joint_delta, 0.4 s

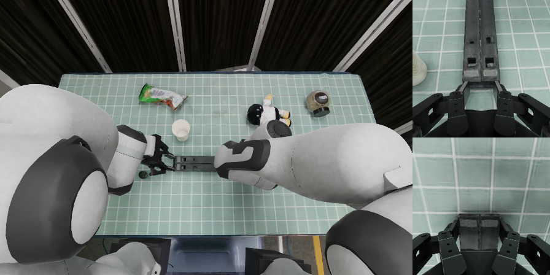R joints 14 15 12 -152 34 168 31, 380 -79 22, -1 17 -98, -100 -8 0, 56. L joints -8 13 10 -154 -75 142 112, 357 183 29, 4 -57 -82, -100 -7 0, 36. Camera 142 31 859, 37 3 -93, 10 -100 1

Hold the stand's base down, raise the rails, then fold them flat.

R650430350488218436786460 L497503496499491503502501
